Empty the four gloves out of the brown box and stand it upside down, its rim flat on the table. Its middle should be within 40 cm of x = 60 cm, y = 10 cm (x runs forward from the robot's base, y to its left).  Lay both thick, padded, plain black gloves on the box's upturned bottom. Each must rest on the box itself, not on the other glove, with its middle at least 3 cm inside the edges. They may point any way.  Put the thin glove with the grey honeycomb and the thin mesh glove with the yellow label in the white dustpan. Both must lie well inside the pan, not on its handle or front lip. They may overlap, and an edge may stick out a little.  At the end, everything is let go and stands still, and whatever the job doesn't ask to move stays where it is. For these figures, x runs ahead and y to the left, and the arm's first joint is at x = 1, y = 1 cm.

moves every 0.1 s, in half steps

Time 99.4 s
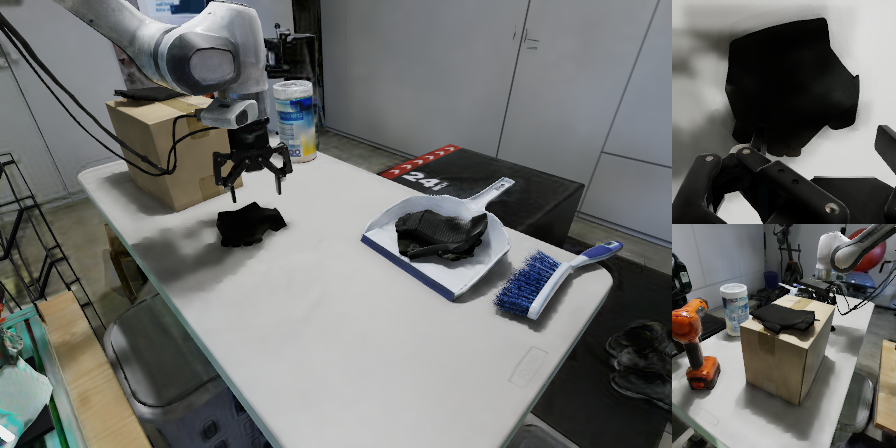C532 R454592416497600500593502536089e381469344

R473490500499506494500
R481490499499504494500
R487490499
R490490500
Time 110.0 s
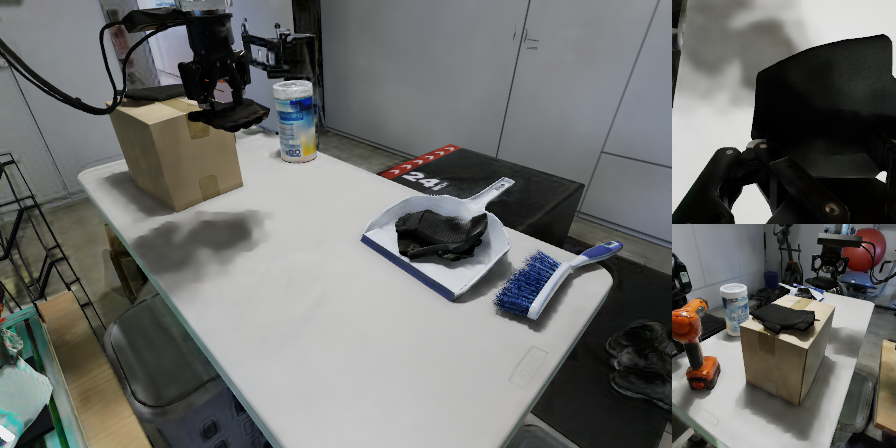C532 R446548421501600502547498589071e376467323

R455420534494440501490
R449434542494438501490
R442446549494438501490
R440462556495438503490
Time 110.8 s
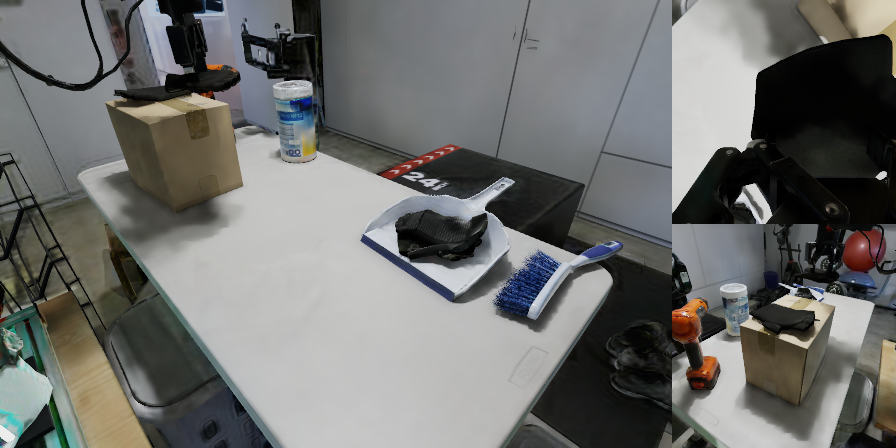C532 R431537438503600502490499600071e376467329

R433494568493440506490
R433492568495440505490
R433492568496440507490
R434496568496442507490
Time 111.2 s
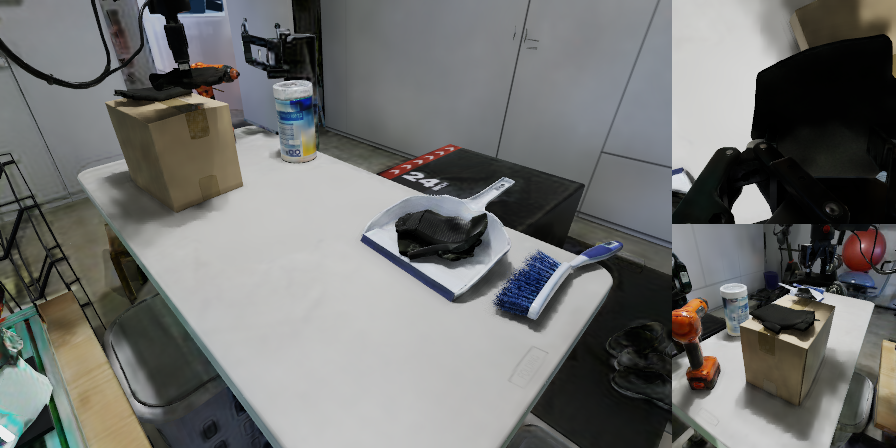C532 R421538448502600501463499593071e375467336

R438502567495442505490
R445514559495446505490
R451526553495450505490
R468520537497464505490
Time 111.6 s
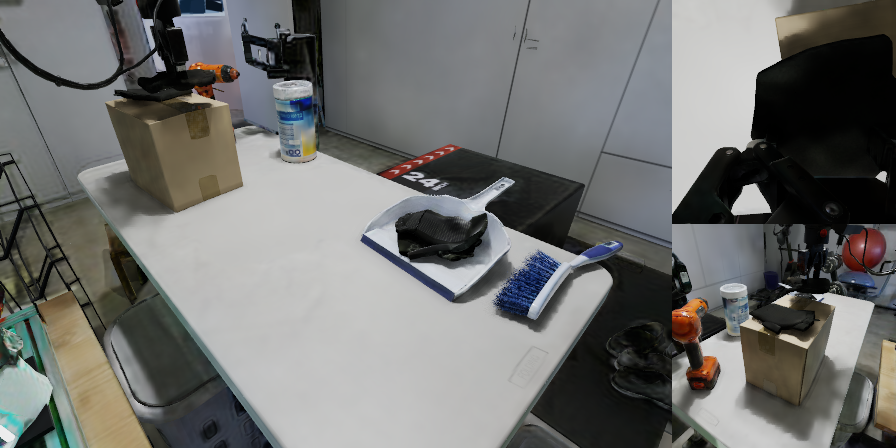C532 R414541456502600500441501581071e374468342

R478526528499474504490
R485526522501482504490
R484528518501484506490
R483524515501488506490
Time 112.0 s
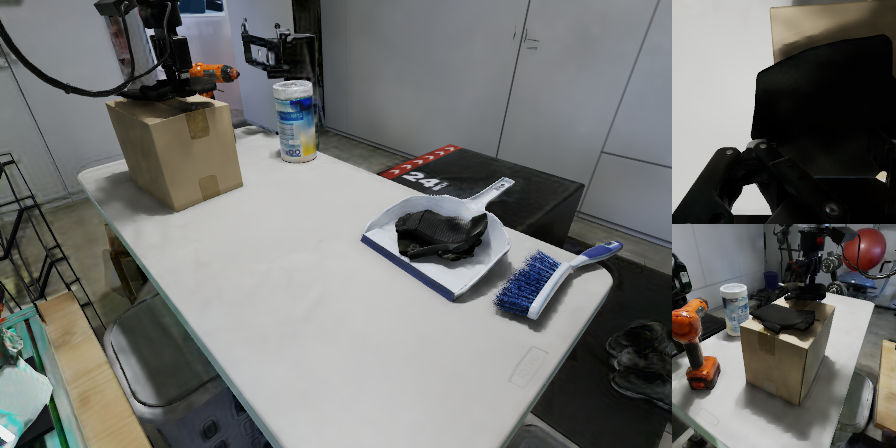C532 R413544458502600499435502576071e374468345

R482524511501490506490
R484522508501492506490
R485520506501494506490
R484520504501496506490
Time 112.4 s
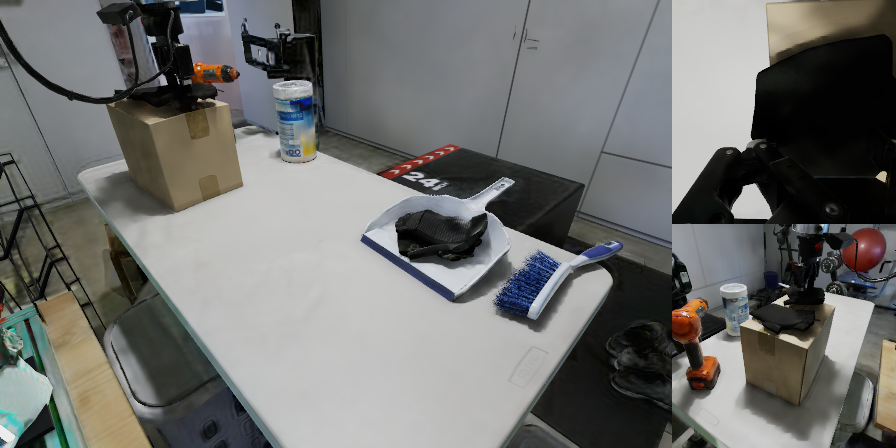C532 R413548459502600498434503575071e373468347

R486520503501496506490
R486520503503496505490
R486514503503496505490
R486510503503496505490
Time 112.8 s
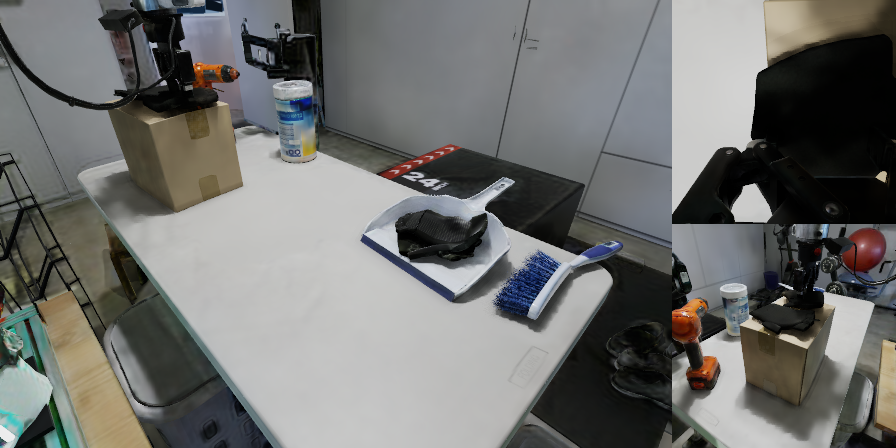C532 R413551459502600499434503575071e373469347

R486504503501496506490
R486500503501496506490
R486500503501496506490
R486500503501496506490
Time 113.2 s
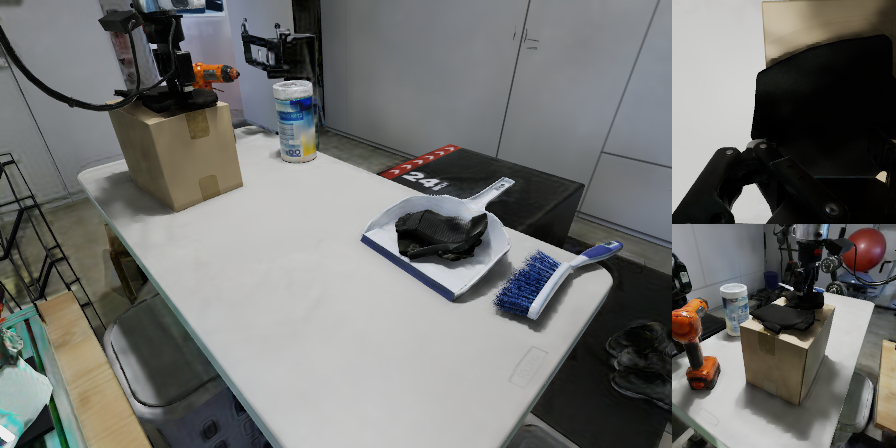C532 R412551460502600499433502574071e373469347

R490500502501496506490
R494500501
hold
hold
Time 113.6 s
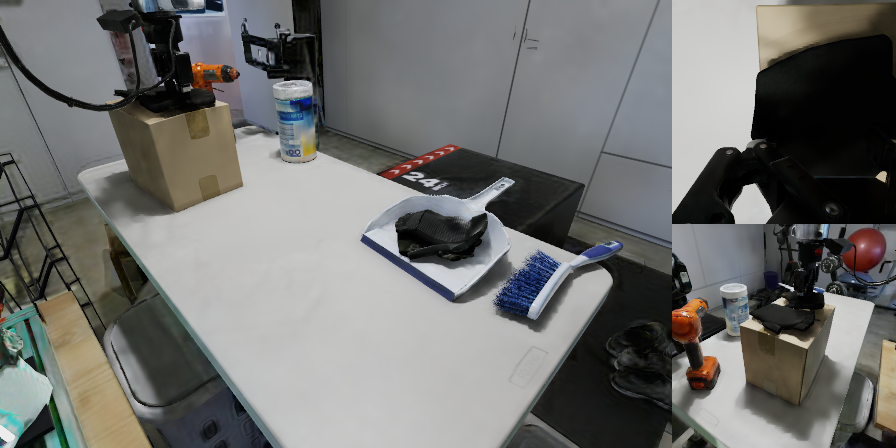C532 R411551460500600499432500573071e373469347

hold
hold
hold
hold
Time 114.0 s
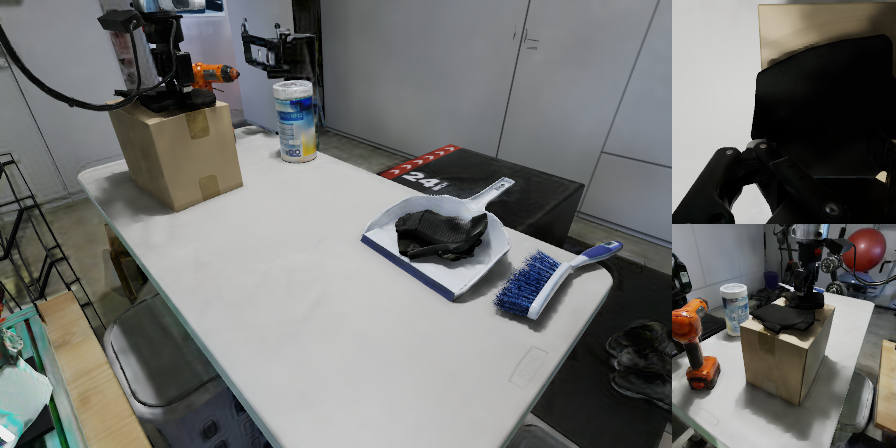C532 R411551460499600500432500573071e373469347

hold
hold
R498500500500500500518
R498500500500500500518
R498500500500500500518
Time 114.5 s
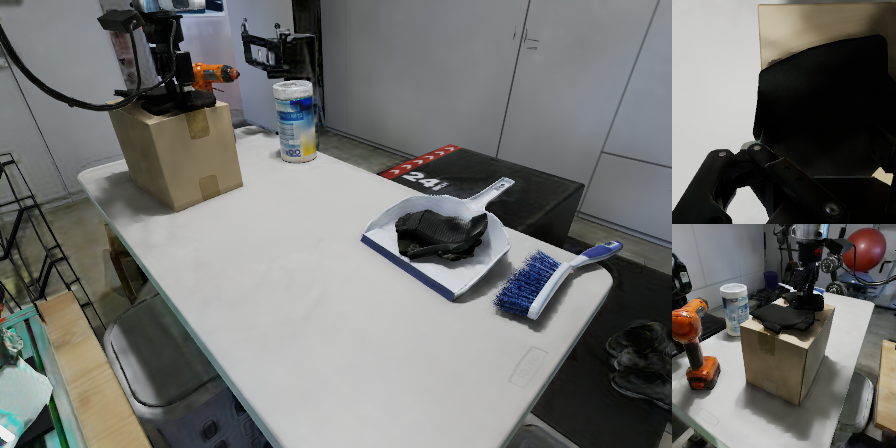C532 R411551460499600500432500573082e373469347

R500500498500500500511
hold
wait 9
R500474500
R500450500
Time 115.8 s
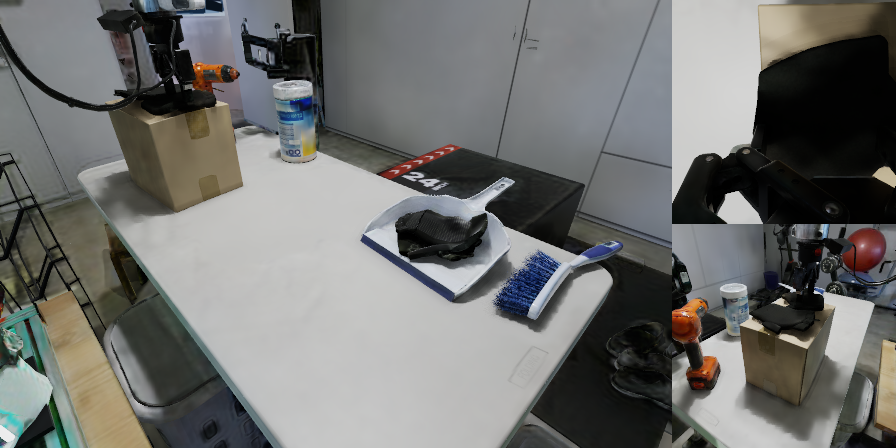C532 R411551460499600500432500573089e373468347

R500408498
R499374494
R490356469
R485352448
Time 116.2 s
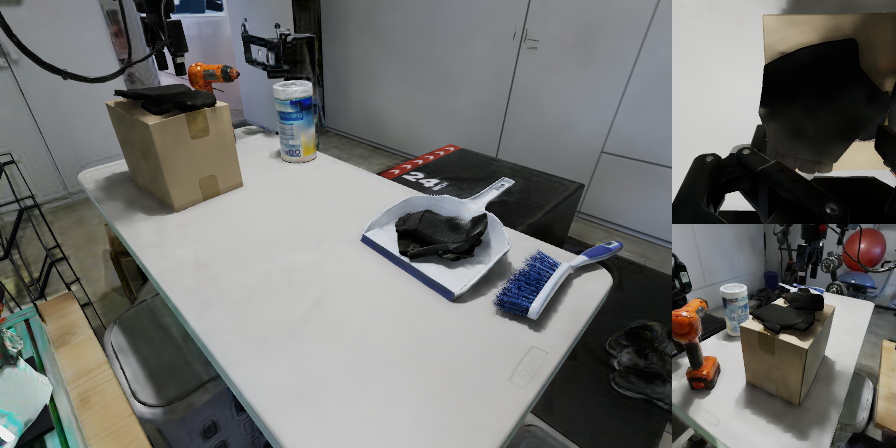C532 R410535459498600501432498573089e373468344

R479382425
R478414411495502497500
R482442410495504495500
R482464412494506493500
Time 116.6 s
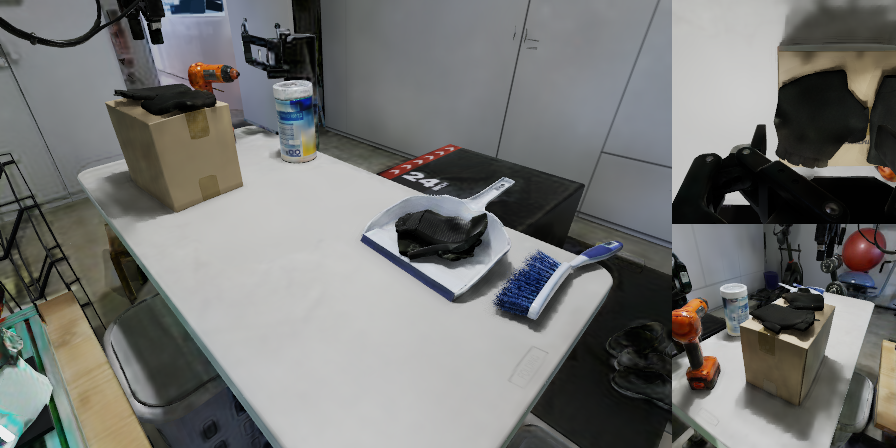C532 R406521449497600502430497572089e373467334

R484478418494506493500
R486484425494506493500
R490488435497506495500
R494490444497506495500
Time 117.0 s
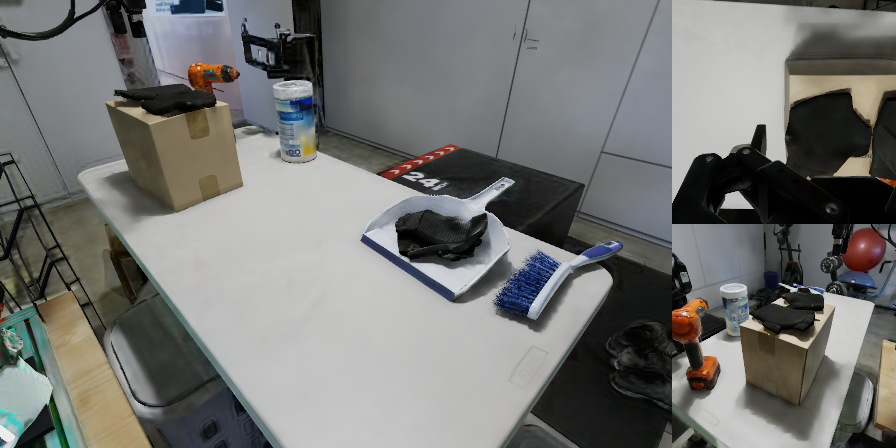C532 R403518441497600501430497571089e373467326

R498492451497508495500
R500494457494508493500
R503496462494508493500
R504496466494506493500
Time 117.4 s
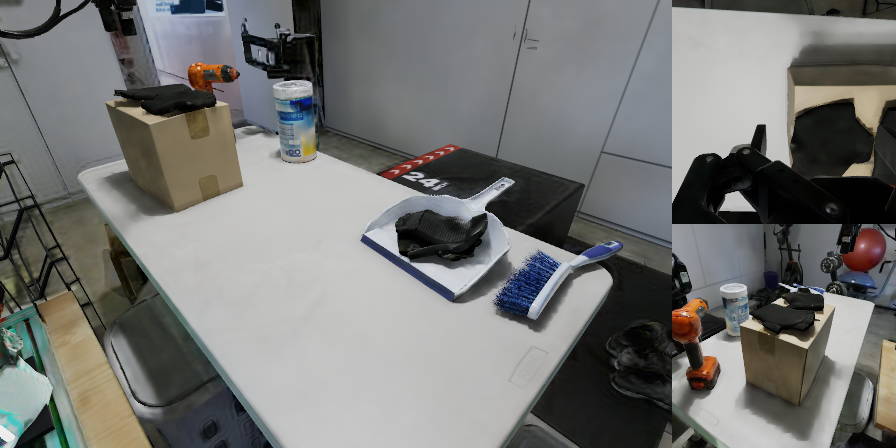C532 R401517436497600502430497571089e373467321

R504496468494506493500
R504496466495506495500
R505496472495508495500
R506498476495508495500
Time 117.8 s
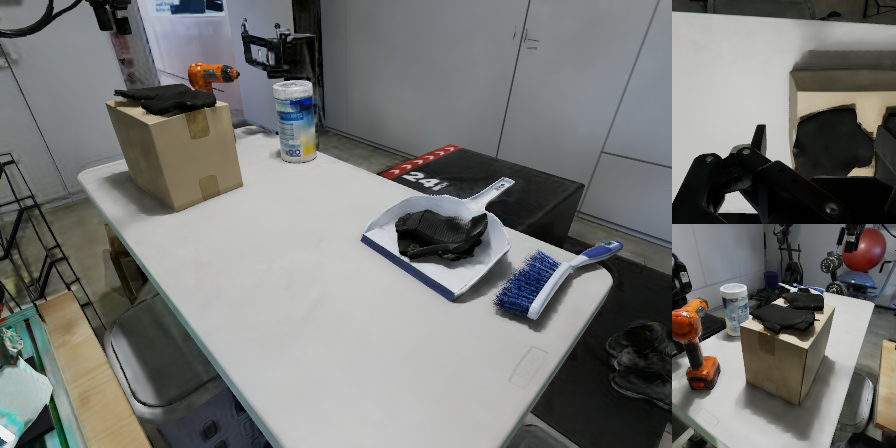C532 R400516434497600502430497571089e373467319

R510498481496508493500
R508500484494506493500
R511500485494506493500
R511500487495506495500
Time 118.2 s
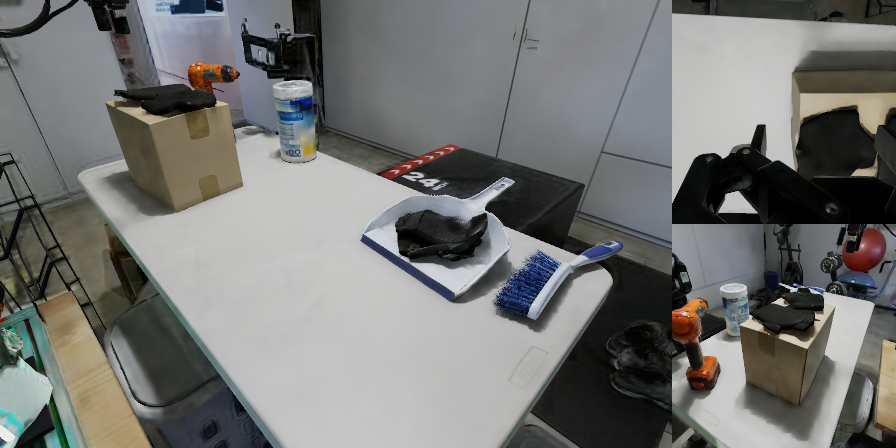C532 R400516433498600501431498572089e373467318

R510500489497506495500
R505498495
R503498495
hold
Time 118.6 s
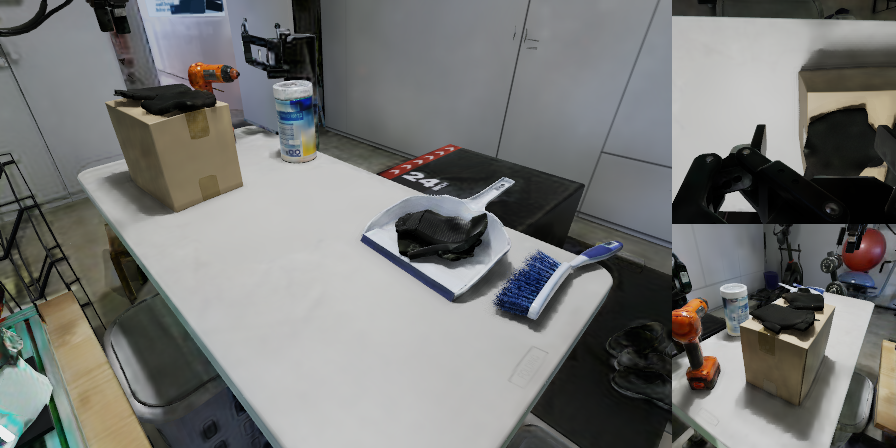C532 R401516432500600500432500574089e373467318

hold
hold
hold
hold
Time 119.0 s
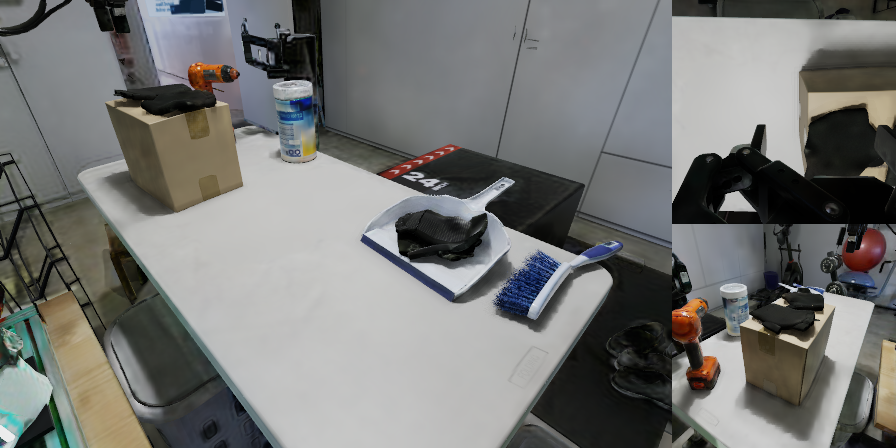C532 R402516431500600500432500574089e373467317

hold
hold
hold
hold
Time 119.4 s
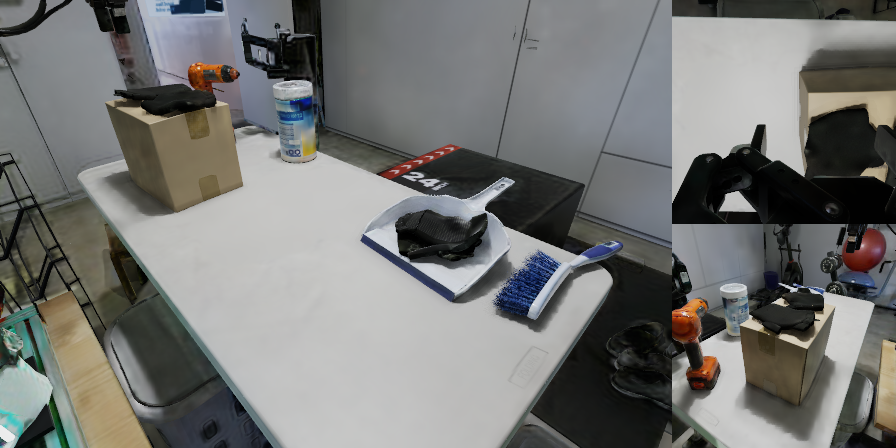C532 R402516431500600499432500574089e373467317

hold
hold
hold
hold
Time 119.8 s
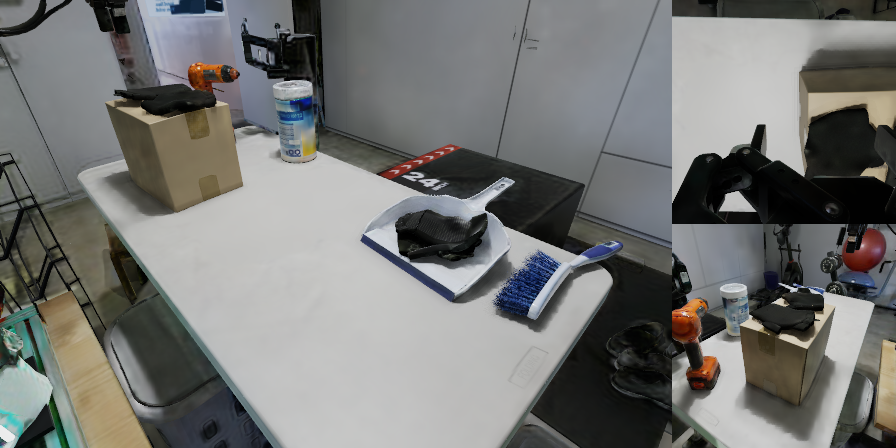C532 R401516431500600499432500574089e373467317

done
